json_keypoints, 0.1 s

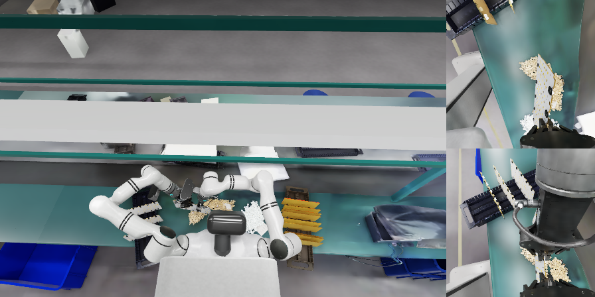R 226 135 251, 3 25 -97, 99 -16 -1, 7. L 233 177 249, -7 -44 -90, 99 -17 0, 6. Camera -167 -16 1355, 56 3 -82, 4 -100 -1
{"right": {"points": [222.1, 104.7, 366.8, 213.0, 136.8, 250.8, 239.3, 132.4, 250.6]}, "left": {"points": [242.2, 229.7, 356.9, 246.3, 175.1, 249.3, 220.3, 179.6, 249.3]}}

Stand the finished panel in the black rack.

{"right": {"points": [221.8, 104.6, 366.7, 216.2, 136.1, 250.6, 235.9, 132.7, 250.5]}, "left": {"points": [241.9, 229.6, 356.7, 243.0, 175.5, 249.1, 223.2, 178.9, 249.1]}}
